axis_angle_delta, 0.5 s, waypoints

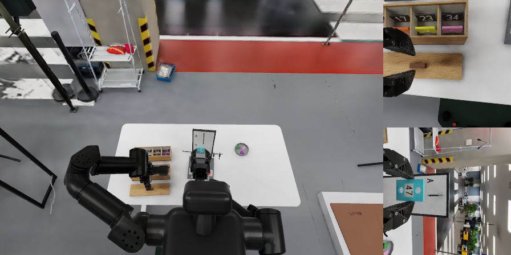R 440 6 291, 99 -2 -17, -2 -100 0, 44. L 313 300 83, 1 0 -100, -100 -10 0, 32. Camera -123 37 1324, 57 2 -82, 4 -100 0

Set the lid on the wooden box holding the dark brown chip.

right position: 0.1 -0.9 0.9; rotation: -0.22 0.20 -0.95 1.6; gripper: 0.0
left position: -0.8 1.0 -1.2; rotation: -0.21 0.23 -0.95 1.0; gripper: 3.2
